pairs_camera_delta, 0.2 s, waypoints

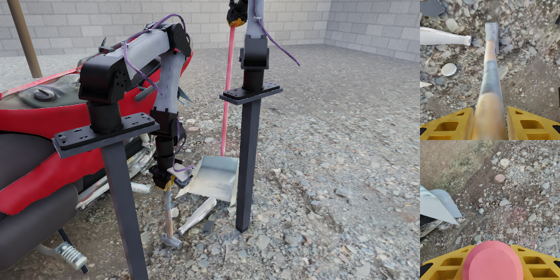R 108 -547 1191, -36 39 85, 89 -13 44, 23. L -149 161 887, -2 89 46, -53 38 -76, 22. Camera 853, 0 -88 -47

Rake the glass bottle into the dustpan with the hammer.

R: position x=-7 y=+15 z=-22 rotation rx=-1.0 ry=-0.9 rz=-1.2 grip=-23 | L: position x=-22 y=+2 z=-3 rotation rx=+0.0 ry=+3.0 rz=+1.4 grip=-22
